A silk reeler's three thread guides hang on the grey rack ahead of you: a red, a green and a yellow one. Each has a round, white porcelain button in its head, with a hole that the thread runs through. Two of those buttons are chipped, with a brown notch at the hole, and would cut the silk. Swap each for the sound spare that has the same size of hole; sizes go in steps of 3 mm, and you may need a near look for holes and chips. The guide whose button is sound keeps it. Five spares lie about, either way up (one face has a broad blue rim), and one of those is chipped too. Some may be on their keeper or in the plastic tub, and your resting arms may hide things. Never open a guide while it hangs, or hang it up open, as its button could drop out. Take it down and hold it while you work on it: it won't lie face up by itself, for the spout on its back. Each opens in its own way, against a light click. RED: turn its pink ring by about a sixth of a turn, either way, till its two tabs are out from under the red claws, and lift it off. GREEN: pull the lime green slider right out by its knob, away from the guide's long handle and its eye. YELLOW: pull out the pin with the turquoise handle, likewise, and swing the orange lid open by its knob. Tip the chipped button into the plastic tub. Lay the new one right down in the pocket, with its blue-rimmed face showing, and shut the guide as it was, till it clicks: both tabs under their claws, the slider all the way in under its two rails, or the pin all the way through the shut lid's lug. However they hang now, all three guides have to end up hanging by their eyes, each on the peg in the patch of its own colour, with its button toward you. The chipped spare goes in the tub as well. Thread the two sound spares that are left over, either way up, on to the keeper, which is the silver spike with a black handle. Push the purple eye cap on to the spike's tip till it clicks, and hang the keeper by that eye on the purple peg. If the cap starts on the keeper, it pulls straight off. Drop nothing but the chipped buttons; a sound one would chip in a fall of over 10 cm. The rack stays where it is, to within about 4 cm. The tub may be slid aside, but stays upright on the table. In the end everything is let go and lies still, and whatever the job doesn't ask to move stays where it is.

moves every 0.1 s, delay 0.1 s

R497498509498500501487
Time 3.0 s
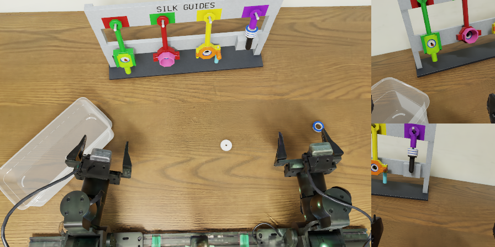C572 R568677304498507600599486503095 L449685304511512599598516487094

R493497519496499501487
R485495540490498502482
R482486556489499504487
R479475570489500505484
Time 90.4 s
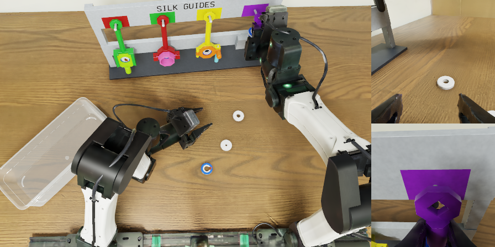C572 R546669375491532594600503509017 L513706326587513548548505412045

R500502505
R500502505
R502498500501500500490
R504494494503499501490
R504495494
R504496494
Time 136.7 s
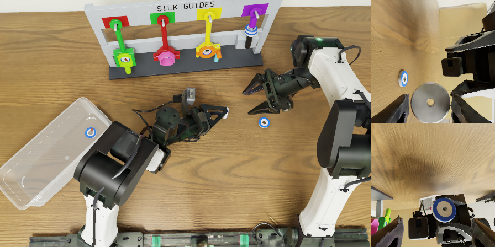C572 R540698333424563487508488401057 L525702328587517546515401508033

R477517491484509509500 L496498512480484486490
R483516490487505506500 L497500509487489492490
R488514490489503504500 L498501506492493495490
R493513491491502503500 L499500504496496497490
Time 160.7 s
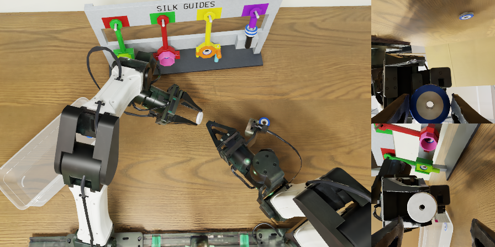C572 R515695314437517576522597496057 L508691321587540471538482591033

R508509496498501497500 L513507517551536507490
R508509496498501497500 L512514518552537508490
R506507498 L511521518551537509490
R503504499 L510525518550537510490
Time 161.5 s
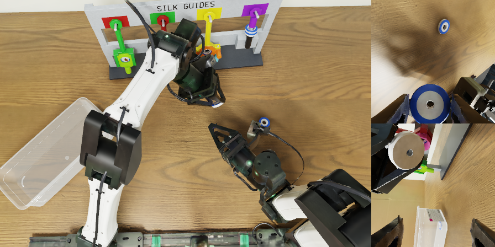C572 R517697313438520576524597494057 L522692332561577484576437483033

L506539519549535513490
L505539518550535513490
L504539517548533512490
L502540515545531512490
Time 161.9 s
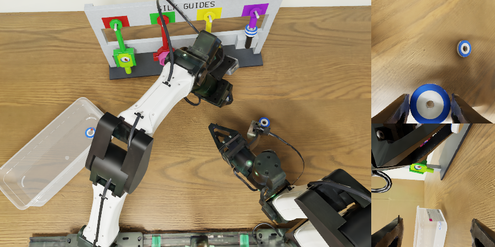C572 R517697313438520576525597494057 L528704338556583508562465430033

L499542512536524512490
L497543509529519512490
L495538506518512510490
L493538503509506509490
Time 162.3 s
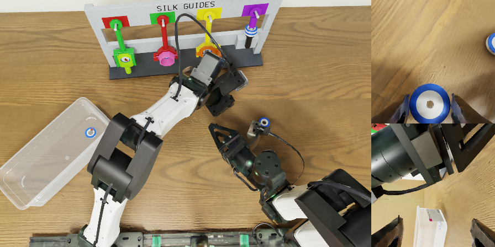C572 R517697313438520576525597494057 L530714341555580523546493412033

L493536502503502507490
L493537500500500507490
L493532498499499506490
L493526499499499505490
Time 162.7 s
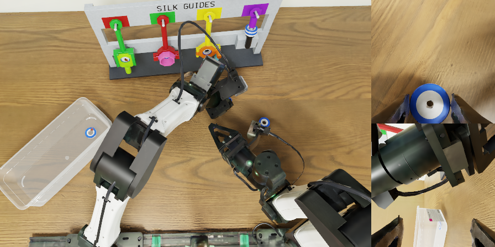C572 R517697313438520576524597494057 L529719342555580525542500409033

L494522499499499505490
L494521499499499505490
L494521499499499505490
L494521499498499505490
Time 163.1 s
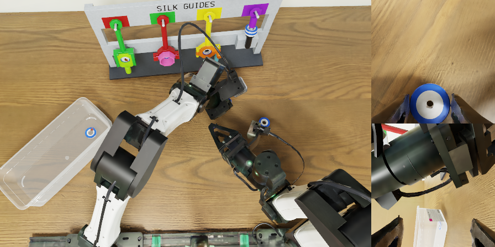C572 R517697313438520576524597494057 L529720342554580526542500409033

L495519498498499505490
L496511499499499503490
L498504500
hold
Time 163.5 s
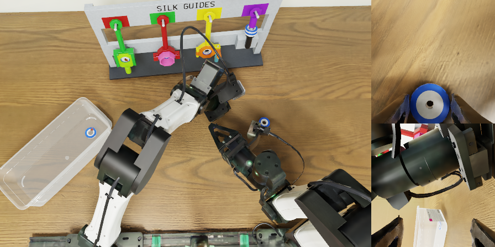C572 R517697313438520576524597494057 L528724341551582525543501410033

hold
hold
L501500500500500500526
L501500500500500500526
L501500500500500500521
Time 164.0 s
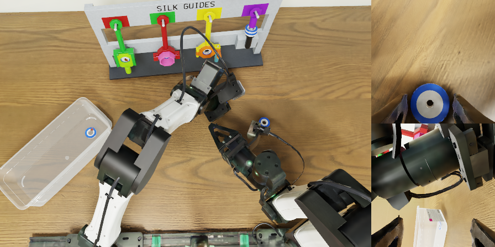C572 R517697313438520576524597494057 L528724341551582525543501410046

hold
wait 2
L500489500
L500479500
L487456510506489496500
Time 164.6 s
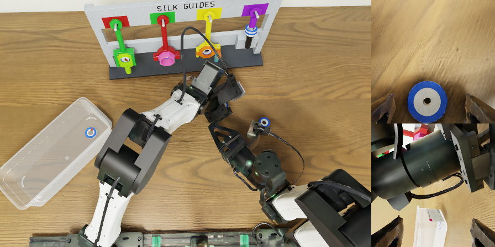C572 R517697313438520576524597494057 L527725340549584523543500410057

L473434520512478492500
L457419529519464487491
L444415537523453485491
L431426536521446484491
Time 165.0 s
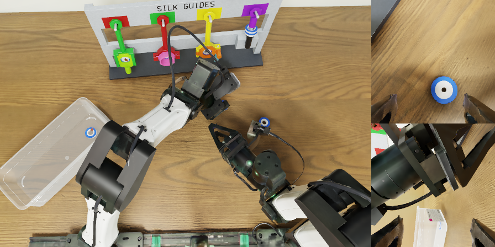C572 R517697313438520576524597494057 L520706346549572550564509424049

L426435534519444484500
L425439532519445484495
L426438531519446484500
L433444525518452486500
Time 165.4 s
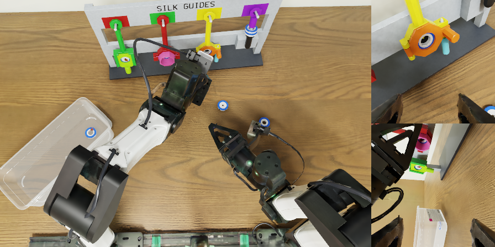C572 R517697313438520576524597494057 L502689355524553581594510466042

L440449521517457487500
L452458515514467490500
L461462512512475491500
L473465509510483493500
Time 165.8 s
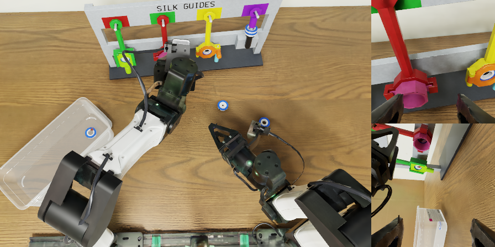C572 R517697313438520576524597494057 L490683360498544590600505499042

L481467507509489494500
L487468506508493494500
L489470506507495495500
L490470506507495495500
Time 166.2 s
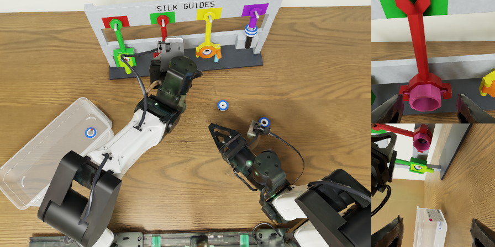C572 R517697313438520576524597494057 L488682360494542590600504505042

L490470506507496495500
L492474504506497496500
L496484502504498498500
L499494501
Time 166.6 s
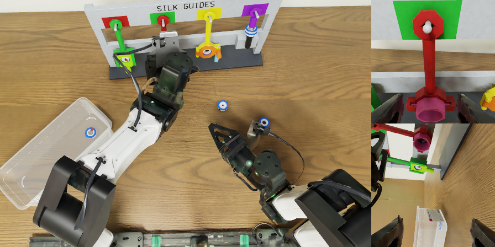C572 R517697313438520576524597494057 L486674362492537593600500509042

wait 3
L501502500
hold
L501502500
L501502500
L501502500
L501502500
hold
L501502500
hold
L501502500
L501502500
hold
hold
L500504509
L499507517
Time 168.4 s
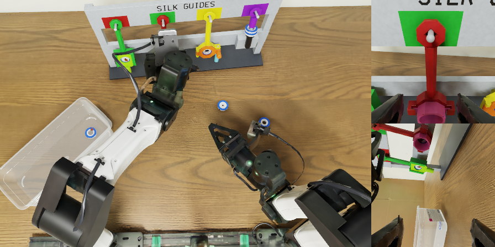C572 R517697313438520576524597494057 L486674362492536593600500509042

L497511527500500500500
L494514532
L495514530
L497513526
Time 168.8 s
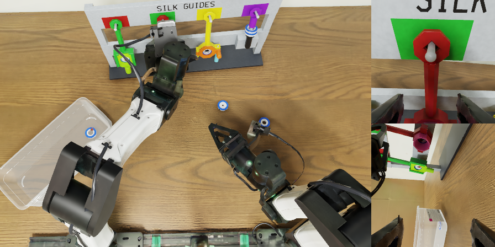C572 R517697313438520576524597494057 L484676372489535593599499512042

L499510520
L500509516500503501500
L501507510
L500506506
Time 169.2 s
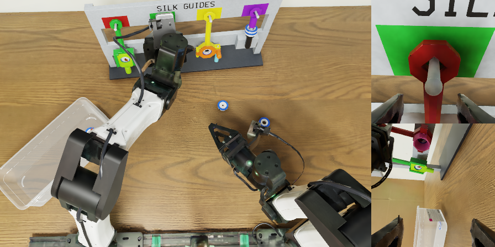C572 R517697313438520576524597494057 L484678377490534594599499511042

L500505504
L499504503
L499505503
L499506503
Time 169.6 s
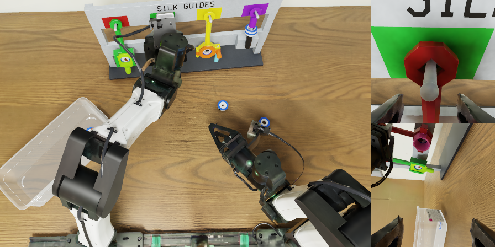C572 R517697313438520576524597494057 L484678377490534594599499511042

L500505502
L501503501
hold
hold
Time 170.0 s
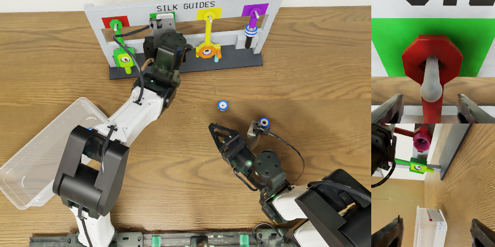C572 R517697313438520576524597494057 L484679378491535593600500510042

hold
L499500500500499500460
L499500500500499500460
L500500500500499500482
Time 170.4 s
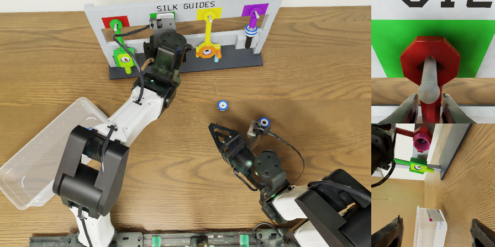C572 R517697313438520576524597494057 L484679378492535593600500509013

L499501500499499500488
L499500500500499500487
L499500500500499500487
L502498495
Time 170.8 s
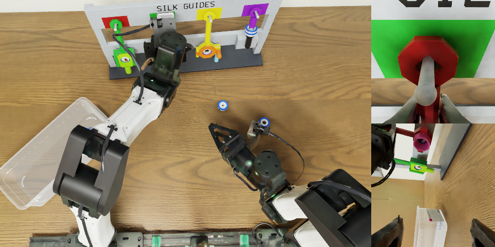C572 R517697313438520576524597494057 L484679378492535593600500509013

L504495491500500500490
L503493488
L501491485
L501491485
L501491487
L501492489
L501492489
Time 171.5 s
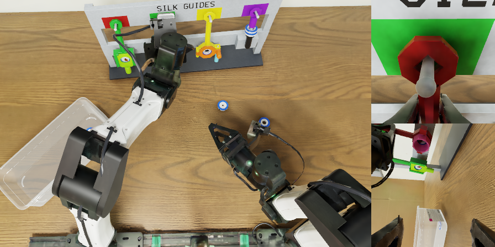C572 R517697313438520576524597494057 L484679377491536593600501509013

L501492489
L501492489
L501493492
L501495496
L501498498
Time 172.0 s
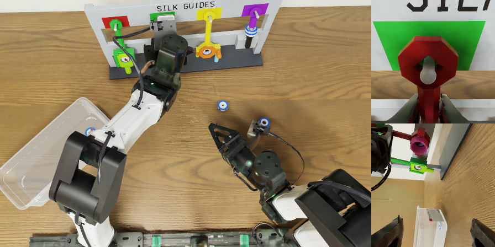C572 R517697313438520576524597494057 L484677375491535593600500509013

hold
hold
hold
hold
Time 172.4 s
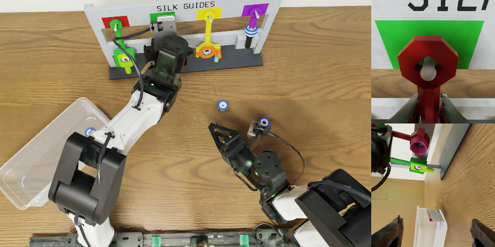C572 R517697313438520576524597494057 L484677374491535593600500510013

R499497500502496497500 L501497495
R498495500505493495500 L501496490
R495486499512482488506 L502495486
R491480498518473481506 L502494484
R485468498527462477500 L502494481
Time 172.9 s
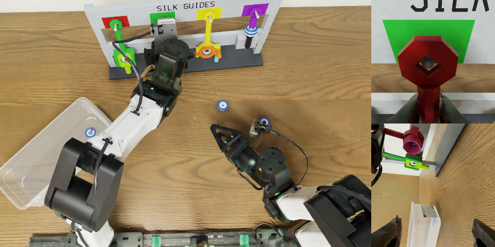C572 R519699313434527570535594497063 L485675370492535593600500509013

R479459497534454476500 L502494478
R478463493537449474500 L502500465492495495490
R479465491540446474500 L502506453485491491490
R480467492542445476500 L503518453476482481490
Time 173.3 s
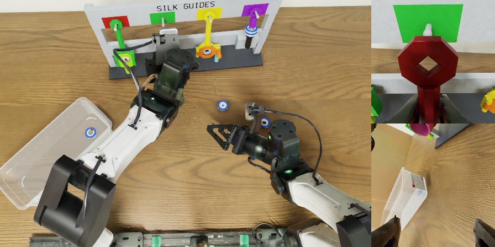C572 R516694312418539541553579531063 L486677357490546588599502511013

R482467495546445478500 L503527461470474473490
R483473498547444479500 L504530472469467467490
R485481500547445479500 L510535478468464463490
R486488504547444479500 L514546474464464463490
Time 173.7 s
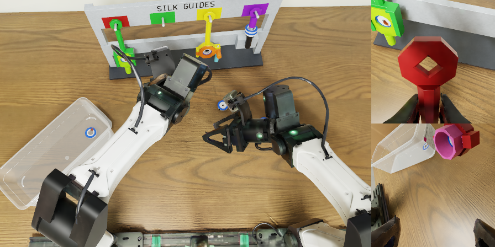C572 R514688309416553508542555572063 L484685340481579558592494538014

R487494506547443479500 L515550471461465463490
R487503508545447480500 L515548472462467466490
R490510509540453481500 L517544472463469468490
R493515508532461483500 L517537476468475472490
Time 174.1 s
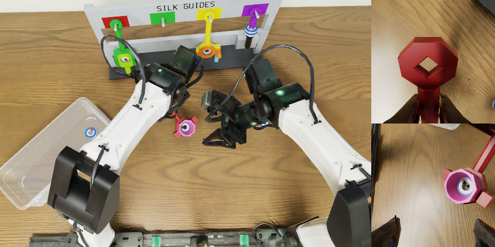C572 R510686309430571490504518598063 L485699329495598518570491571014

R494518508525468485500 L516531479472479476490
R495519508517478490500 L514522485478485481490
R494518507510487494500 L511519487482489486490
R495511505505492497500 L508515492487493491490
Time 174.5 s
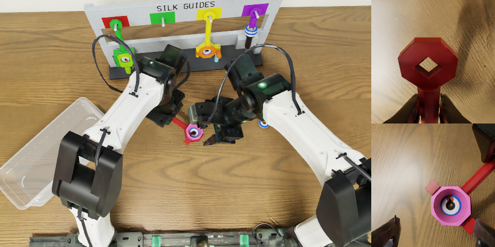C572 R510692310442581489482501598063 L488704324511599498556495583014

R494507503503495498500 L505513495491495494490
R494504502501496499500 L502512497493497496490
R493504502501496499500 L501512498493497497490
R493503502501497500500 L500512498494498498490
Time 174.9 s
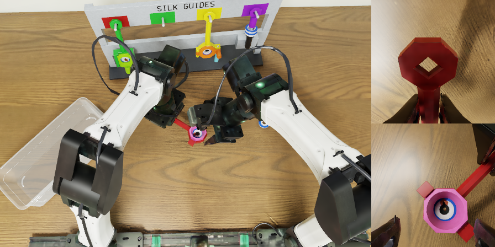C572 R510693310443582489480499598063 L489705323515599495554496584014

R493503502501497500500 L499512499494498498490
R494501502 L499510499495498499490
R496499502 L500505499497499499490
R497498502
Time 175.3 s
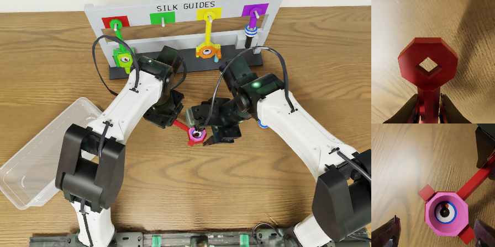C572 R509694310444582488478499598063 L489708323516598491552499585014

R498499502
hold
hold
hold
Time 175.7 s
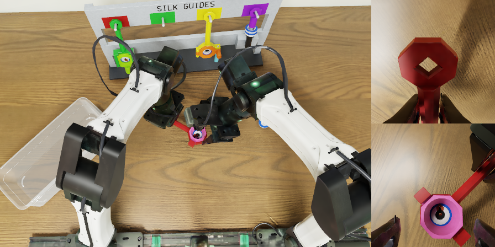C572 R508693311444582489478498597063 L489708322517598490552500585014

hold
hold
L500499502
L500499502
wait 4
R498505501
R495510502
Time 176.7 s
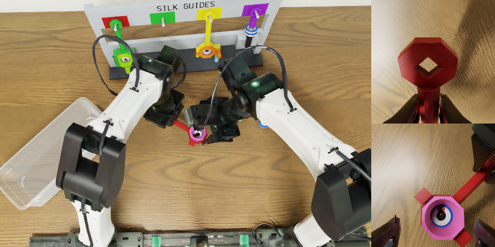C572 R508693311443582489477497597063 L489707323517598491552499585014

R494514501
R496517499
R499513497497501498500
R502510495497502498500
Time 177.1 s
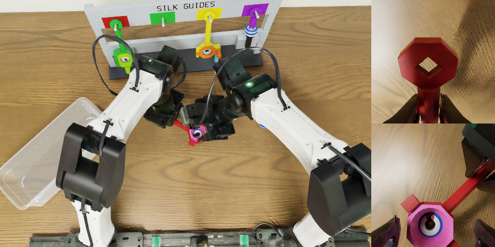C572 R505696313443581490476495597063 L489707323517598491552499585014

R503508494497502498500
R504507494497502498500
R505507493496501498500
R504507493496501498500
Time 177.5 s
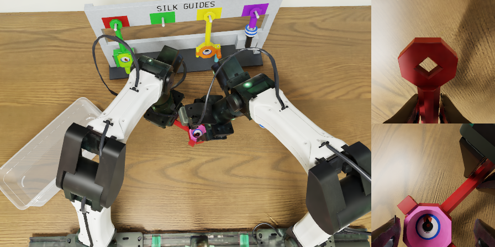C572 R505696314443582491476494597063 L489707323517598491552499585014

R504507493496501498500
R504505494497501499500
R503503496
R502501498
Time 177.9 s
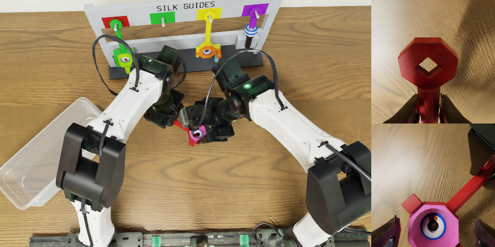C572 R506698312444582489477497597063 L489707323517598490552499585014

hold
hold
R500499500500500500460
R500499500500500500460
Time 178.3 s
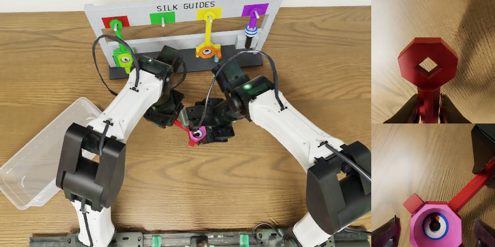C572 R506698312444582489477497597042 L489707323517598491552499585014

R500499501500500500460
R500499501500500500460
R500499501500500500460
R500499501500506500490
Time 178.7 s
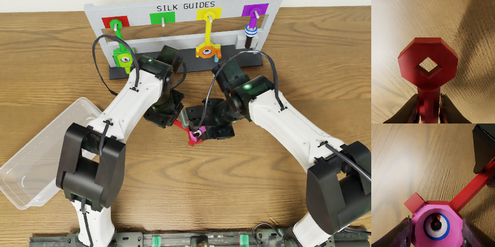C572 R506698312444582489477498597042 L489707323517598491552499585014

R500499501500511500490
R501499500500522500490
R502497499500530500490
R503497499498536499490 L502498500
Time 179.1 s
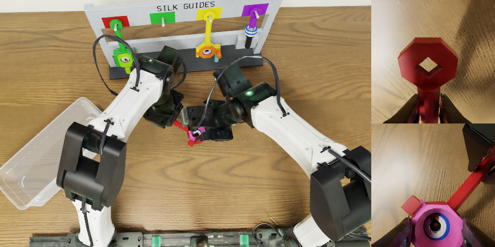C572 R505699312441581499493496600042 L489708323516598490552500585014

R503497500497539498490 L502498499
R503497500496540499490 L501498500
R503496501497541500490 L501498500
R503497501497540501490 L501498500
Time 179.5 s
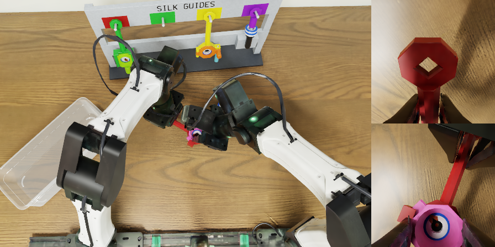C572 R505699312445581520529497596042 L489708322516598490553500585014

R503497501497538501490 L501498501
R503497501498530501490 L501498501
R503497501499523501490 L501498501
R502497500500514501490
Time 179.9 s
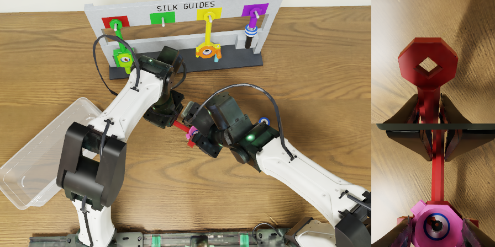C572 R506699312454582534557498582042 L489708322516598490553500585014

R502497500500508501490
R502492500501504501490
R501487499
R501479499
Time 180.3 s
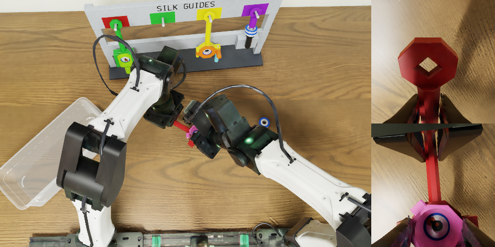C572 R506699312455582536562500578042 L489708322517598489553500585014

R500472500
R497470502503501502490 L498499501
R495470504504500503490 L496500503502499503490
R493473507506500503490 L497500502
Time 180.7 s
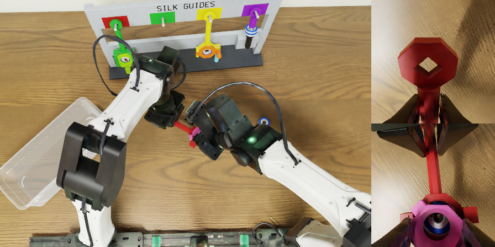C572 R508697310458585533563501578042 L490708322518598488552501585014

R492475507506500504490
R493477507506500504490
R493478507506500504490
R493478506506500504490
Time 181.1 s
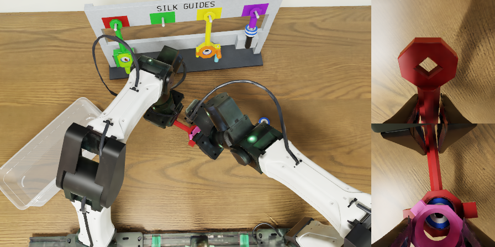C572 R508696310458585533563501578042 L489707322517598490551500586014

R493478506506500504490
R494481506505500503490
R497489504503500501490
R500497502
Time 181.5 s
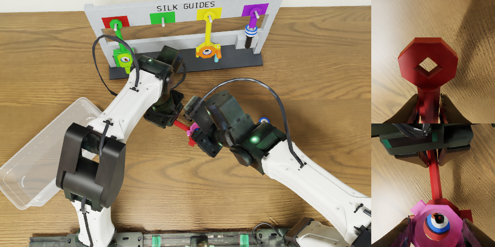C572 R506690312455582536563500578042 L489707323517598490551500586014

hold
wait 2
R508506497501503500490 L491497500
R516511495501506500490 L482494502
R535527484500512499490 L460485506501501502490
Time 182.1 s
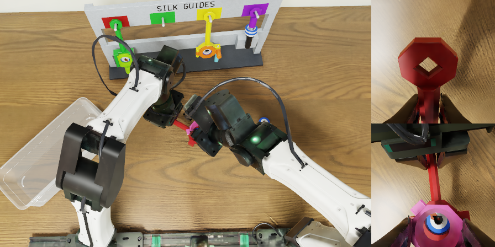C572 R507689312455580539564498577042 L488707323517598491551499586014

R550545475498517498490 L443478508501501504490
R561555469497520497490 L432472512503502504490
R565556470497523498490 L429468517505504504490
R556553476497521498490 L428467517506505505490
